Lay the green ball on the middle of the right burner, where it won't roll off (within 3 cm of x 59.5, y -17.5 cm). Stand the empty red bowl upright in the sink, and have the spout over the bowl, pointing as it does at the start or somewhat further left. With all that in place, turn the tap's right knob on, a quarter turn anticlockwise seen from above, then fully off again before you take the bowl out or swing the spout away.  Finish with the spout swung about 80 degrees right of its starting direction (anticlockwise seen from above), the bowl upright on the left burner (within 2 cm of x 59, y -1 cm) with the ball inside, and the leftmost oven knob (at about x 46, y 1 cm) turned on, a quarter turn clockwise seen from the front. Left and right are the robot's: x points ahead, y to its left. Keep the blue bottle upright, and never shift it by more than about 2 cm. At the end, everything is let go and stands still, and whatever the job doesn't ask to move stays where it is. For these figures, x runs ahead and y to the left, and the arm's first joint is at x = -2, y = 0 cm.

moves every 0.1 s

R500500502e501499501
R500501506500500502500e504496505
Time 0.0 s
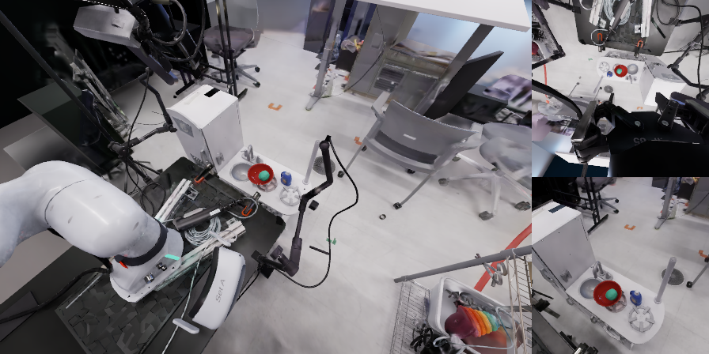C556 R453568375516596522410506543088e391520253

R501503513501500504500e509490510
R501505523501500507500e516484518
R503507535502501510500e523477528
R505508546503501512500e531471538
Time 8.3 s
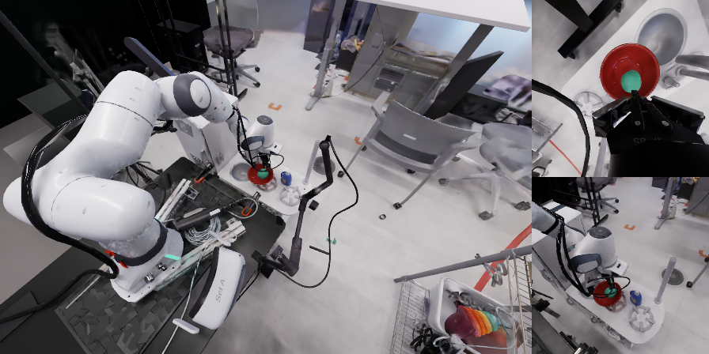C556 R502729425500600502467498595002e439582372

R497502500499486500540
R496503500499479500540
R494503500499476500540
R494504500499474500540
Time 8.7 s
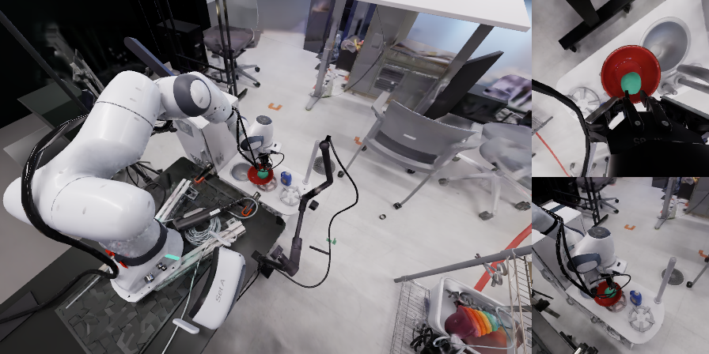C556 R501730425500600501452499588033e439582372

R495504499499474500540
R498503499499480500540
R501501499500488500533
R503500499500493499524
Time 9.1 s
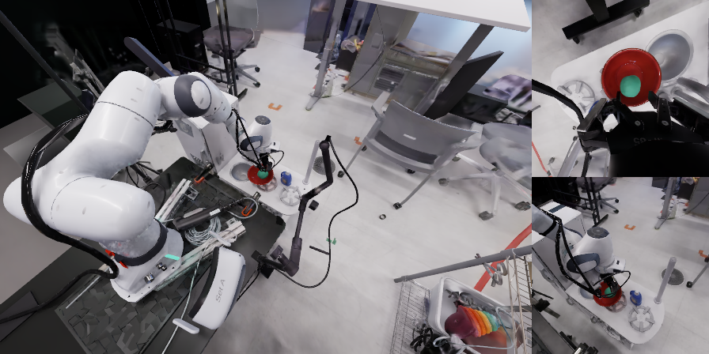C556 R499731425499600500439500579068e439582372

R503500500500495499516
R503500500501496499507
R503500500501496500500
R502500500
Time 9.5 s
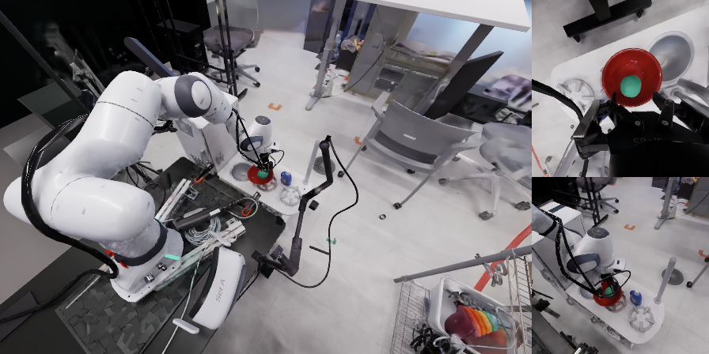C556 R500731425499600500436500577079e440582372

R502499500
R501499501
hold
hold
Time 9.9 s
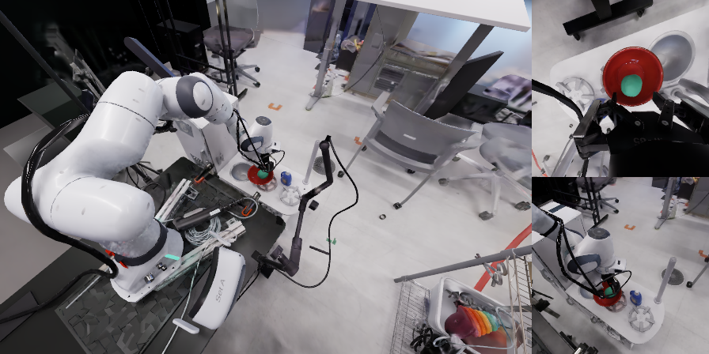C556 R500731425499600500435499576079e441582372

hold
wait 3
R500512499
R500523499
R500525499
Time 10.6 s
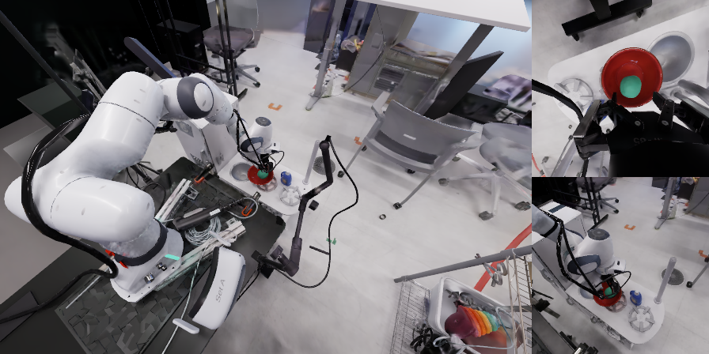C556 R499733425498600501435498576079e441583372

R502530500
R503531501
R504530502
R504527502
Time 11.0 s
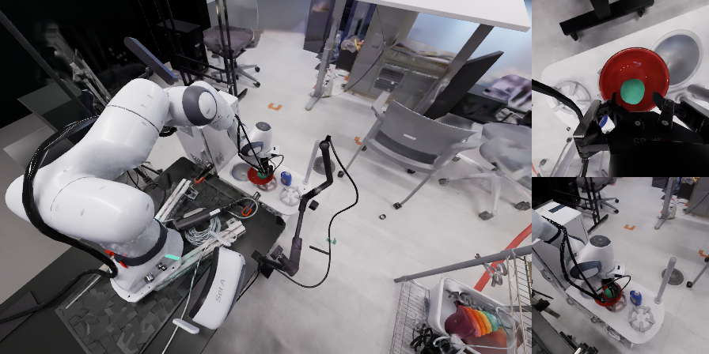C556 R499738424498600500435499576079e442588371

R504523503
R503520503
R503518503
R502517503
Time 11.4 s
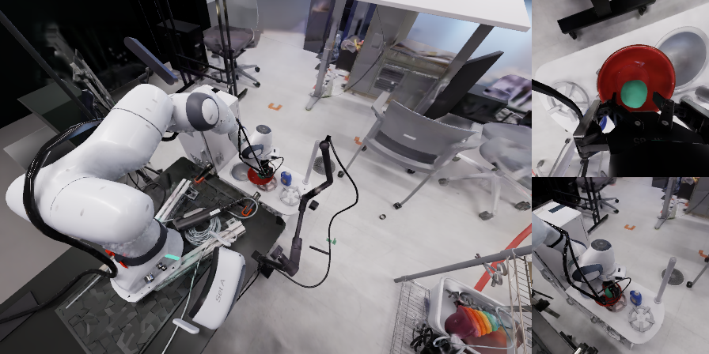C556 R499743424498600500434498575079e443593371

R502517502
R502517502
R502515501
R502512501
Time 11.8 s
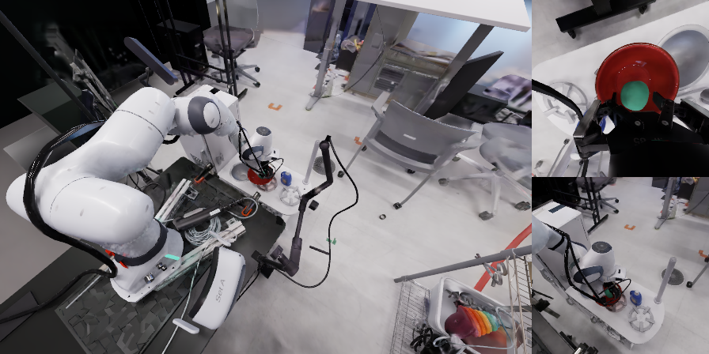C556 R499746424498600501434498575079e443596370

R502510501499502499460
R502508502499502499460
R502507501499503499460
R501506500499502499460
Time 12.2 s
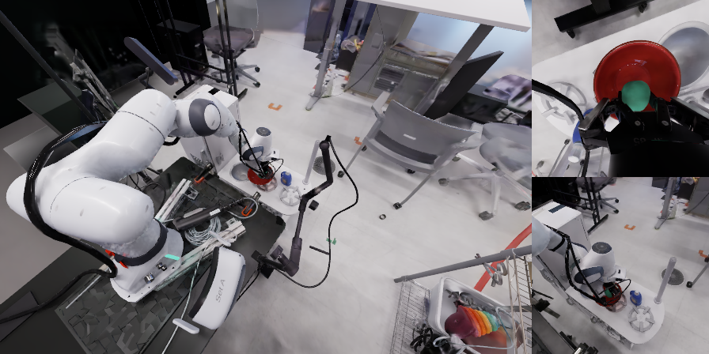C556 R500747425499600501435498576053e443597370

R501505499499501499460
R502503499499501499460
R501502498499500499460
R501501498499500499460
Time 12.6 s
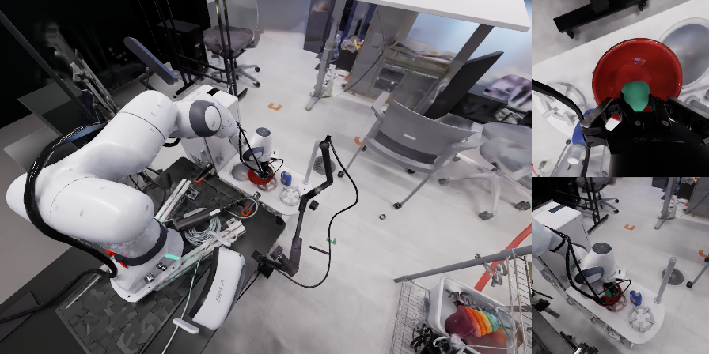C556 R500747425499600501436499577048e443598370

R500501497
R500501497
R499501497
R499501497
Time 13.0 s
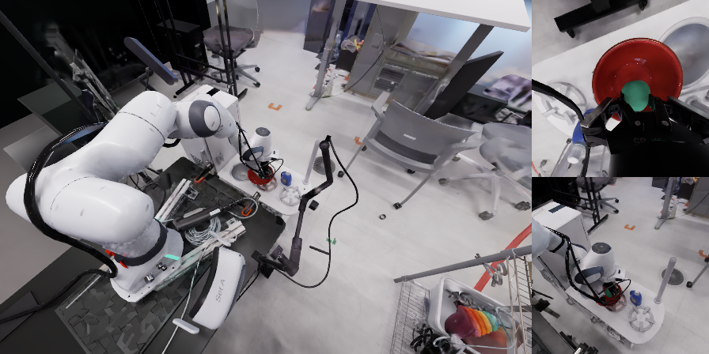C556 R500748425500600500436500576048e443599370

R499501497e504498499
R499501497e504498499
R499501498
R499501498
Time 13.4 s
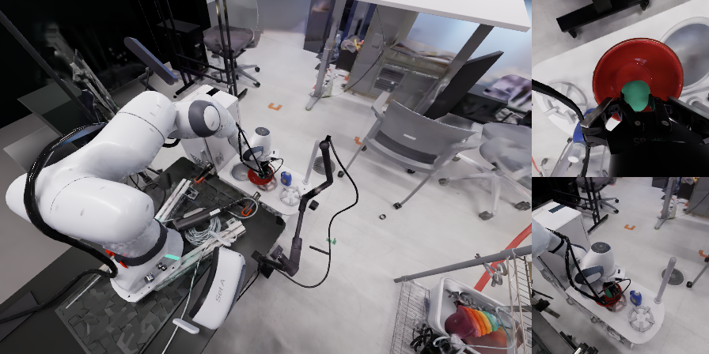C556 R500748425501600499435501576048e442599370

hold
hold
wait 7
R499486499
R499473499
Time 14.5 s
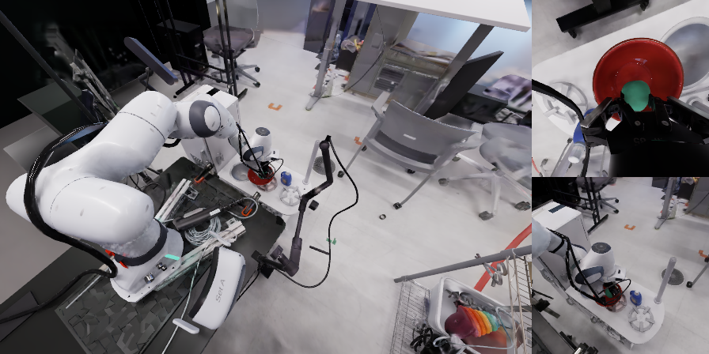C556 R500747425500600499436501576048e443598370

R499455499
R498438500
R504432496501497501490
R509433490501494501490
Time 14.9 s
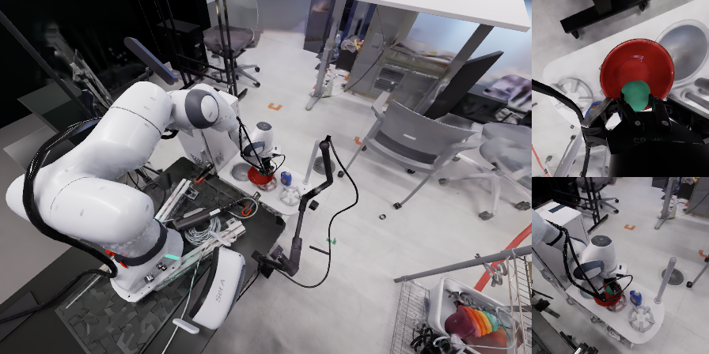C556 R503737425501600500436501577048e443589371

R517450479500491502490
R523466471500489502490
R528479467500488502490
R532485467500487502490
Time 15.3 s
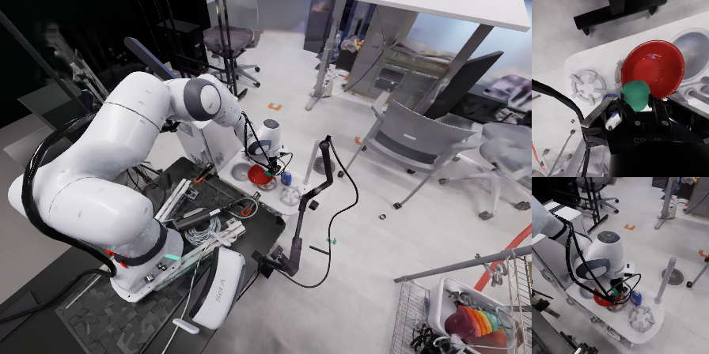C556 R512731416501600499430502571048e448582369

R532487471501486502490
R532487475502486502490
R519486487503489502490
R520486489503490502490
